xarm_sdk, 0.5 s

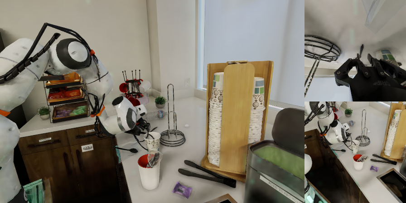R 672 283 44, 60 25 -76, -38 93 0, 39. Camera 161 -549 503, 55 79 -27, 81 -58 -7
arm.set_servo_cartesian([672.4, 283.1, 44.0, -179.9, 40.7, -157.6])
arm.set_gripper_position(370)

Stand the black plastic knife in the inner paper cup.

arm.set_servo_cartesian([676.7, 283.5, 20.6, -180.1, 40.8, -157.8])
arm.set_gripper_position(374)
